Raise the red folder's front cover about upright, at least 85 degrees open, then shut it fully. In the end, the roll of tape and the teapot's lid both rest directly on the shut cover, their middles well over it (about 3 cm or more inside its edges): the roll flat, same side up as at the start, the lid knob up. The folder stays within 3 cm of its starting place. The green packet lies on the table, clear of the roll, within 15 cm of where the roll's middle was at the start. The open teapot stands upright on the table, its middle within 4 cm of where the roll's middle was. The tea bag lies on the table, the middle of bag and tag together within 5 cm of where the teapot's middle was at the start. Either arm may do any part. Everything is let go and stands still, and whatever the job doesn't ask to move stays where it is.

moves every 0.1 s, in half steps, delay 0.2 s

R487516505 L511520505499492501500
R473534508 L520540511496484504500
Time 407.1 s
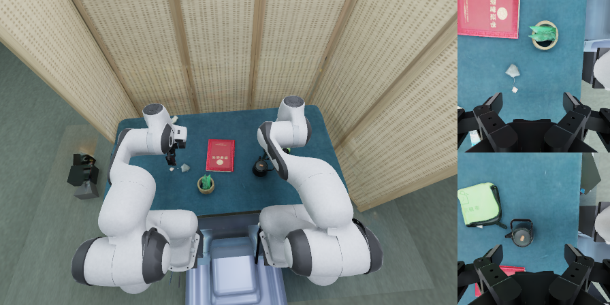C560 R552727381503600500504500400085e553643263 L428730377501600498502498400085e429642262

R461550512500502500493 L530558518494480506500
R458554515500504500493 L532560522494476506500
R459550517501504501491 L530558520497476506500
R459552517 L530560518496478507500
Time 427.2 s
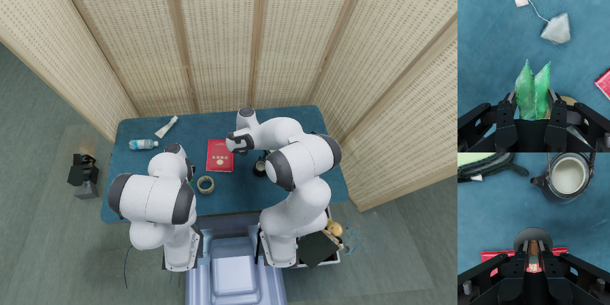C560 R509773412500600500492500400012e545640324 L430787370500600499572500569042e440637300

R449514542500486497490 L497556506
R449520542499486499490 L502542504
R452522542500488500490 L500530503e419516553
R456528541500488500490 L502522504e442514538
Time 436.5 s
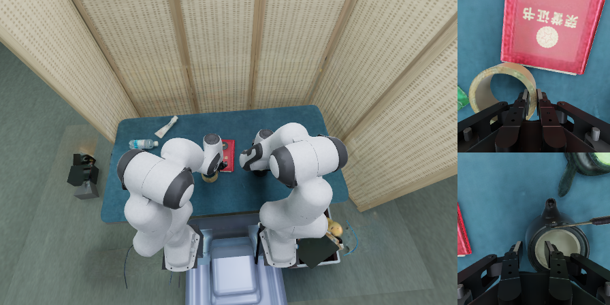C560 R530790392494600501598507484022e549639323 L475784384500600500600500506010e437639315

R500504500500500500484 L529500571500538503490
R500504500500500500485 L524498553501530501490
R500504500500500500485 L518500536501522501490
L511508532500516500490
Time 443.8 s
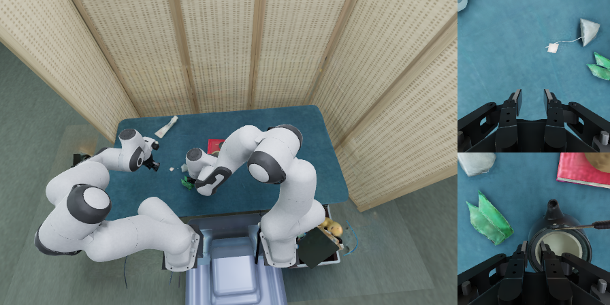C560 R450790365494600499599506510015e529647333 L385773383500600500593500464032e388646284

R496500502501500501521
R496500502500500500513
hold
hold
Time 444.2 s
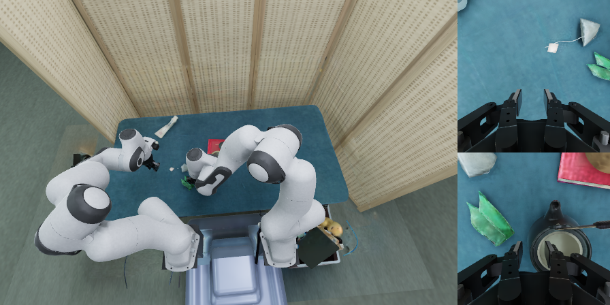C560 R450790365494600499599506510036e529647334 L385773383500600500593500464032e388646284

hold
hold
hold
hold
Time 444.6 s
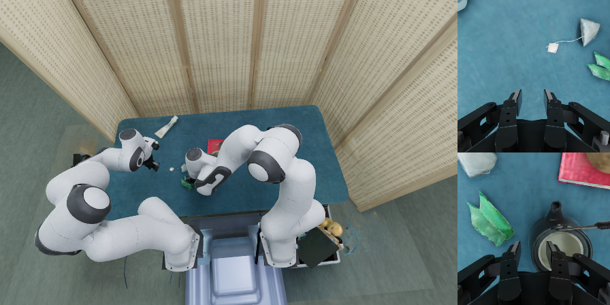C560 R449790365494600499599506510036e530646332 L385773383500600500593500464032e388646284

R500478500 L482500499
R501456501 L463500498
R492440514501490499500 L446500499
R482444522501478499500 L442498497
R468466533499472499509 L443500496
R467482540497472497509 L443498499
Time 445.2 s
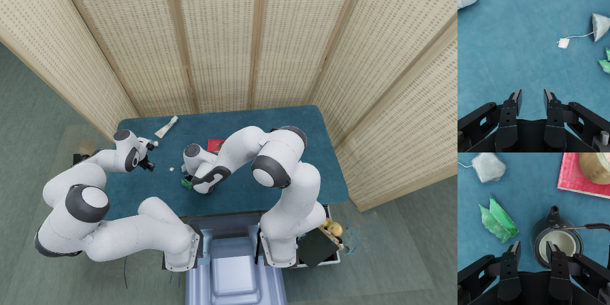C560 R446779369495600500598505521037e531645331 L374774382500600500593500465032e387647284

R460496545499468499512 L446500499
R457498548500466497505 L446498499
R459506549500468497509 L470500499
R457512548500472497505 L494500500
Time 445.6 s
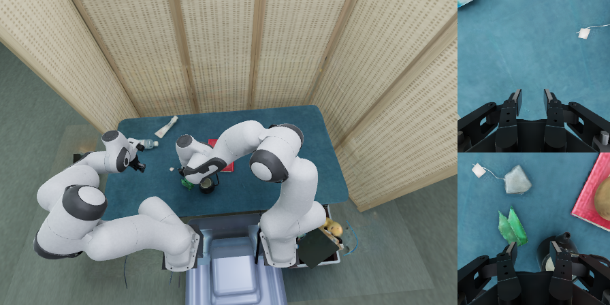C560 R440778377496600499591504541050e530649337 L364774381499600500593501465032e386648284

R461520543501472499509 L507500501
R466522539503468497505
R470522535503468497510
R473520532500472497506
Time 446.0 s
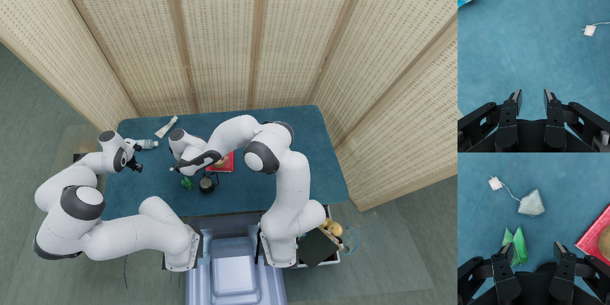C560 R432781386498600499580502560061e526657346 L363774382500600500593500464032e385649284

R478518526500478497506
R482512522500484500507
R483510515500486500505
R489510512500488500500
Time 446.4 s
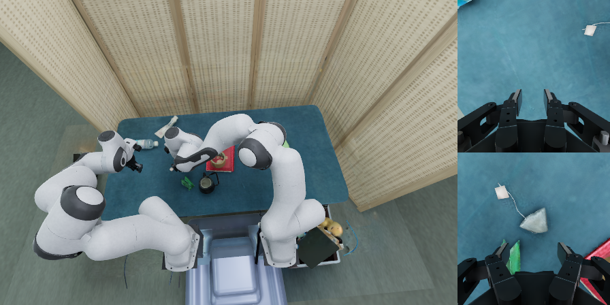C560 R427785392499600500568501573068e522663351 L363774382500600500593500464032e385649284

R490508513501492499500
R490506510501492499500
R490506507500492500500
R490508510500492500500
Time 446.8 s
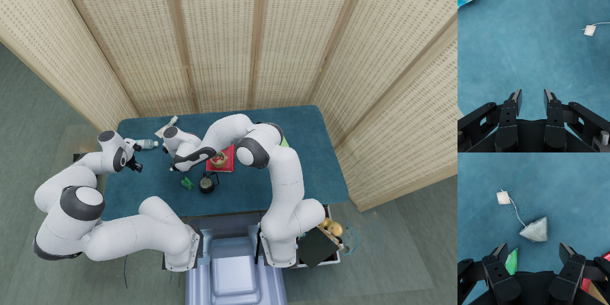C560 R425787394500600500563500578072e521666353 L363773382500600500593500464032e385649283

R493508510500494500500
R494502506
hold
hold
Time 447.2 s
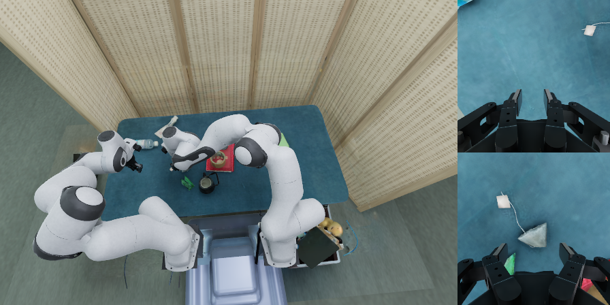C560 R424789395500600500560500580072e519668355 L363773382500600500593500464032e385649283

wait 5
R500520497500498500500
R500536497500496500500
R497534497
R497526503
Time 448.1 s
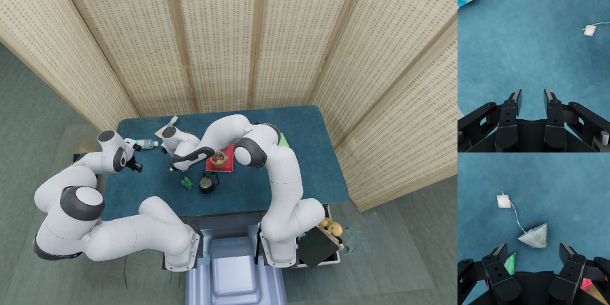C560 R424792395501600500559500581072e519669355 L363773382500600500593500464032e385649283

R499516504
R497522500
R496524499
R497514503
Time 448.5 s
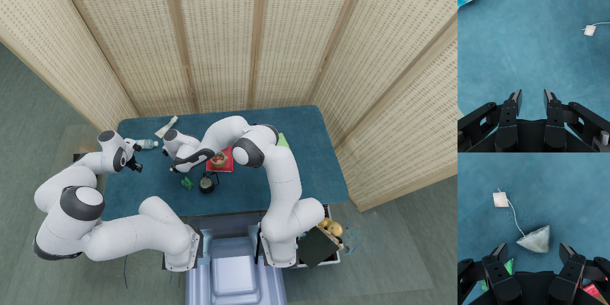C560 R424796395500600500558500581072e518672356 L363773382500600500593500464032e385649283

R497510503
R497512503
R496518502
R494514503
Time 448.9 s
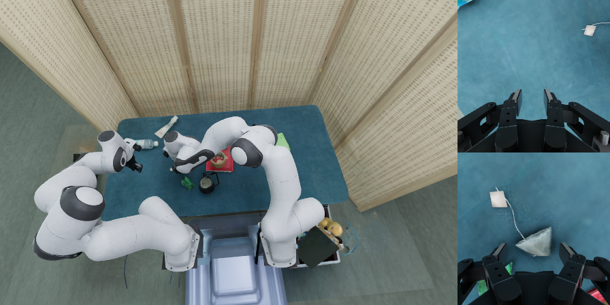C560 R424799395500600500558500581072e517673357 L363773382500600500593500464032e385649283

R496506502
R499502501501500501460
R500502500500500500460
R501502499500500500460
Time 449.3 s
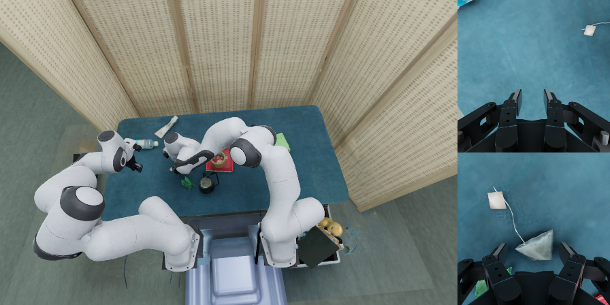C560 R424800395500600500558500581069e516674357 L363773382500600500593500464032e385649283

R500500500500500500460
R500500500500500500460
R500500500500500500460
R500500500500500500460
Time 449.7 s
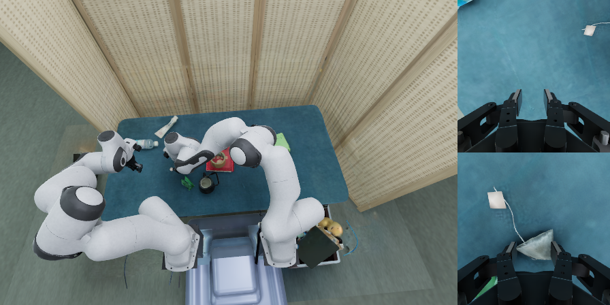C560 R424800395500600500558500581046e516674357 L363773382500600500593500464032e385649283

R504482498500500500460
R510464498
R530448498
R545446496
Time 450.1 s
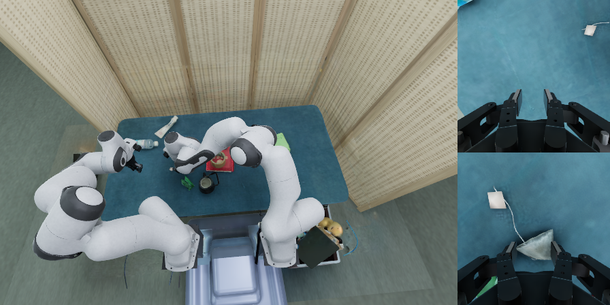C560 R425796395500600500558500581046e519671356 L363773382500600500593500464032e385649283

R555454494
R554456496
R554462496
R558468494
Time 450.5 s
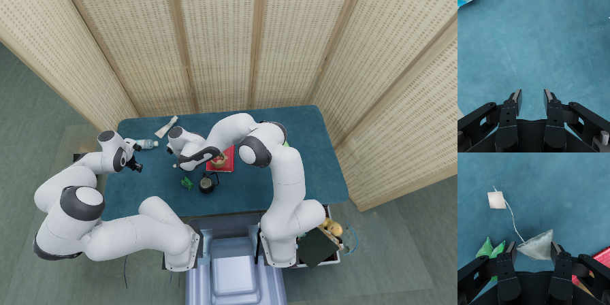C560 R434787395500600500558500581046e525663352 L363773382500600500593500464032e385649283

R564478494
R565482496
R565486496
R565490496
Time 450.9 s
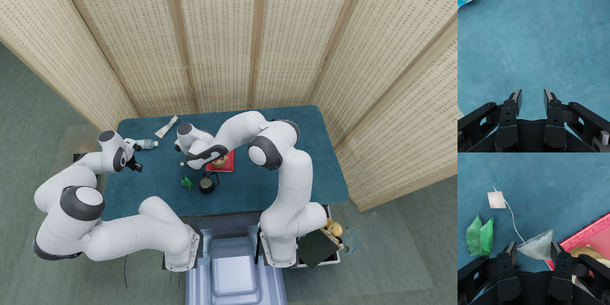C560 R447782395501600500558500581046e533654347 L363773382500600500593500464032e385649283

R566496494
R565498496
R565498496
R565498496
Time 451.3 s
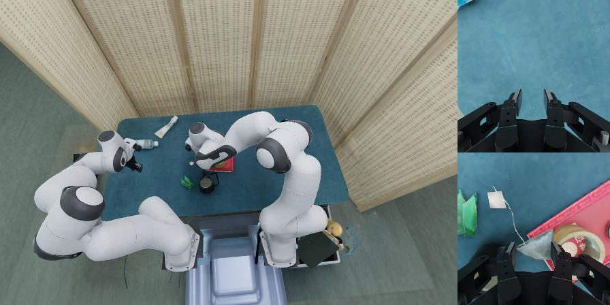C560 R463781394501600500558500581046e540648340 L363773382500600500593500464032e385649283

R566498497
R566498497
R566496497
R565496496
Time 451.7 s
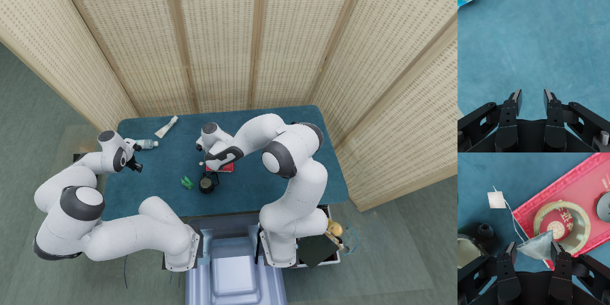C560 R475781394500600500558500581046e543644334 L363773382500600500593500464032e385649283

R564498497
R564498497
R566498497
R566498497
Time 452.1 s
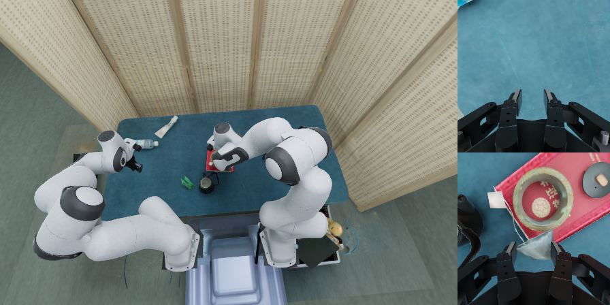C560 R489781393500600500558500581046e545641327 L363773382500600500593500464032e385649283

R564498497
R564498497
R565498498
R566498500
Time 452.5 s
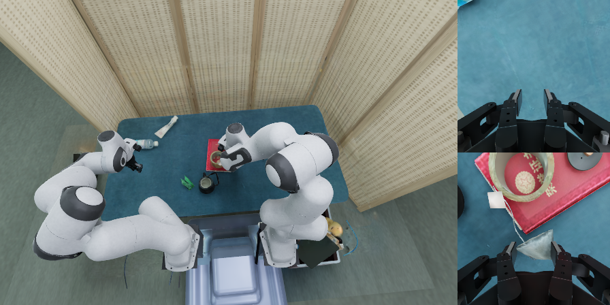C560 R503781393500600500558500581046e545639320 L363773382500600500593500464032e385649283

R566498500
R566498500
R565502498
R565506498
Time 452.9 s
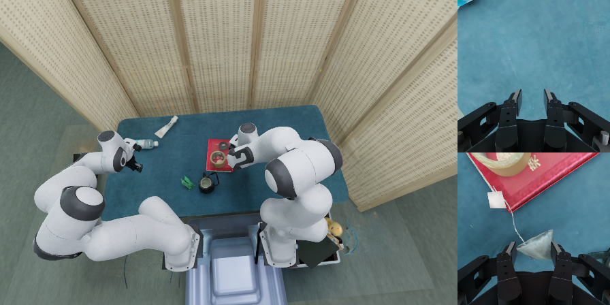C560 R518781392500600500558500581046e545637315 L363773382500600500593500464032e385649283

R566510500
R565514501
R558522500
R555532500
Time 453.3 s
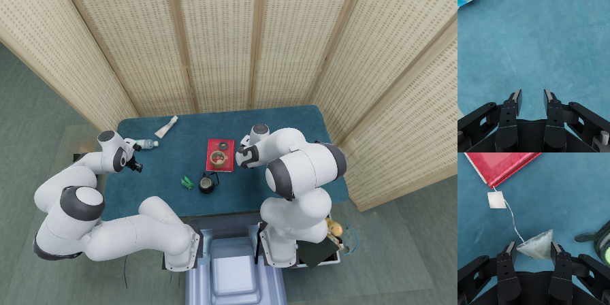C560 R531783392500600500558500581046e547637315 L363773382500600500593500464032e385649283

R551540502
R544538503
R527528504
R517522502
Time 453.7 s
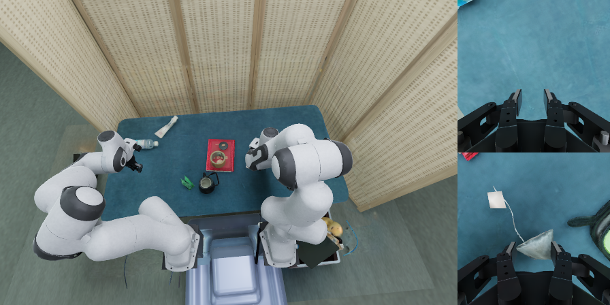C560 R542790391500600499558501581046e552638321 L363773382500600500593500464032e385649283

R513522504
R513522504
R510520504
R507510504
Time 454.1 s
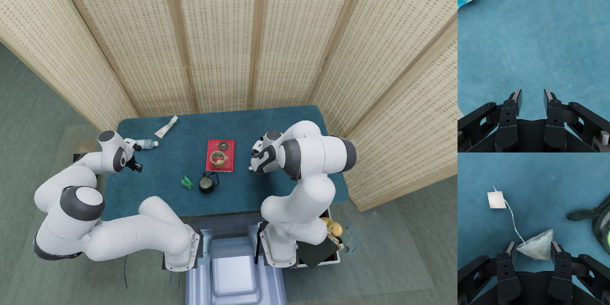C560 R545795391500600500558501581046e557640327 L363773382500600500593500464032e385649283

R500510503
R500512503
R500514503
R502510504
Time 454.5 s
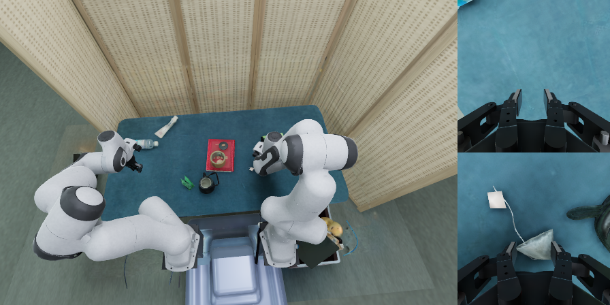C560 R546798391500600500558500581046e559642330 L363773382500600500593500464032e385649283

R502506504
R502504504501500499522
R500504503500500500522
R500502503501500501522
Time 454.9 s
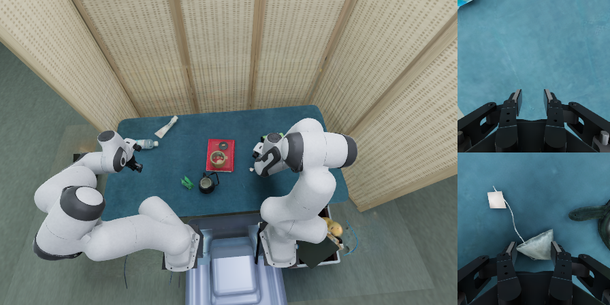C560 R546799391500600500558500581046e560643332 L363773382500600500593500464032e385649283

R502500504501500501516
R501500501500500500507
hold
hold
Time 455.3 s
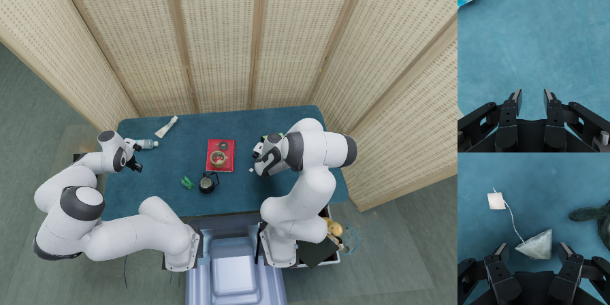C560 R546800392500600500558500581068e560643333 L363773382500600500593500464032e385649283

hold
hold
hold
R500482500
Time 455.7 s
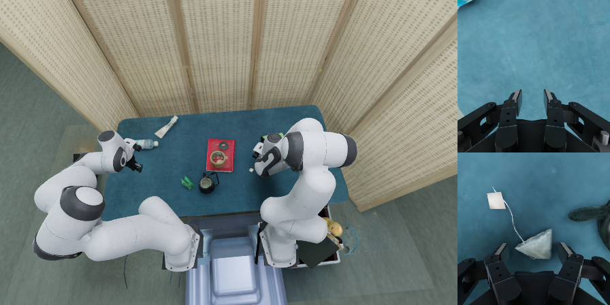C560 R546800392500600500558500581068e559642331 L363773382500600500593500464032e385649283

R500466500
R501446499
R501442496
R500442494
R501444496
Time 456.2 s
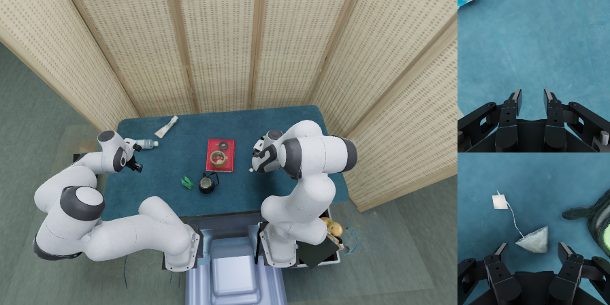C560 R546791392500600500558500581068e554639323 L363773382500600500593500464032e385649283

R501446496
R500448497
R500470497
R500490497
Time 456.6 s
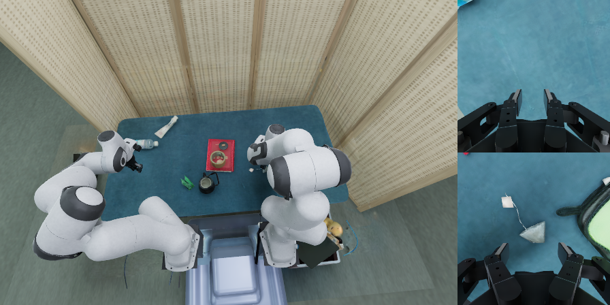C560 R546779392500600500558500582068e546636311 L363773382500600500593500464032e385649283

R503504497
R503502500
hold
hold
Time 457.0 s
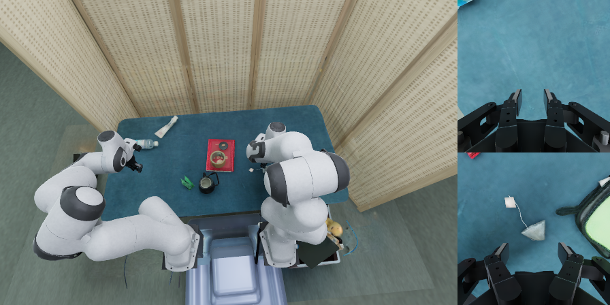C560 R546778392500600500558500581068e544636307 L363773382500600500593500464032e385649283

hold
hold
hold
hold
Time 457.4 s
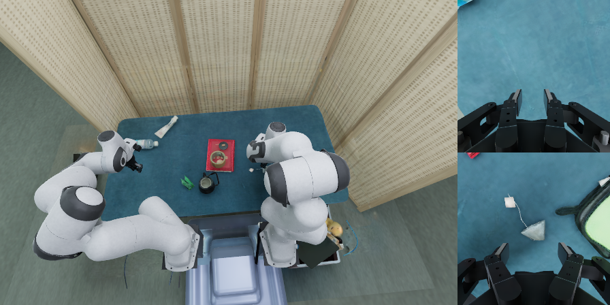C560 R546778392500600500558500582068e544636307 L363773382500600500593500464032e385649283

hold
hold
hold
hold
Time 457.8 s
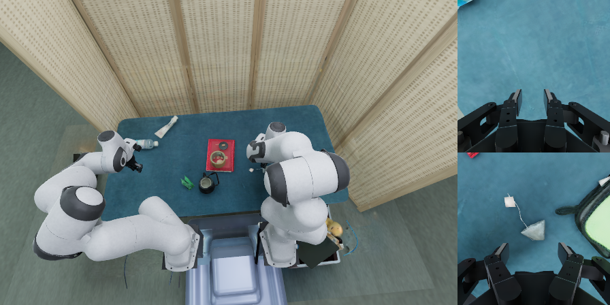C560 R546778392500600500558500582068e544636307 L363773382500600500593500464032e385649283

hold
hold
hold
hold
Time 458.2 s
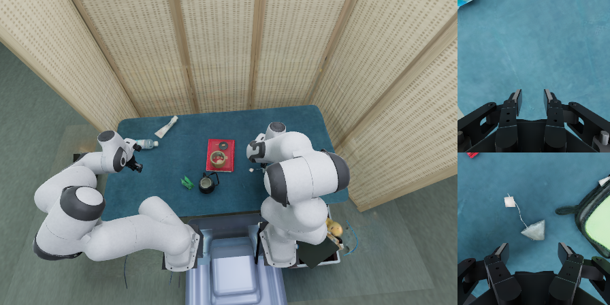C560 R546778392500600500558500582068e544636307 L363773382500600500593500464032e385649283

done
